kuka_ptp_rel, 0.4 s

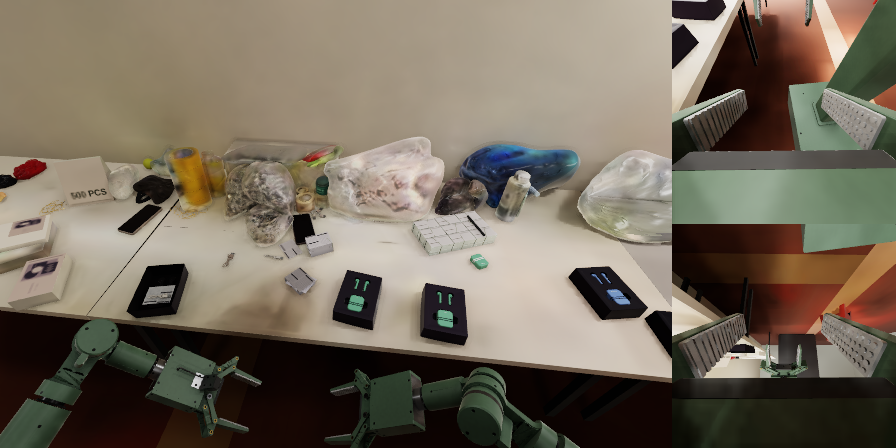R joints 105 -89 42 89 43 -57 -42, 360 12 79, 8 76 -65, -99 11 0, 85. L joints -88 -84 103 -102 -55 91 78, 379 182 78, -9 -76 -64, -99 11 0, 85. Torso joints 270. Base. Head 0 41. Camera 112 -2 847, 75 0 -66, 0 -100 0

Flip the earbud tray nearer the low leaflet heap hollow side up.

SET_base({forward 19.6, left -4.7, turn_left -0.52})
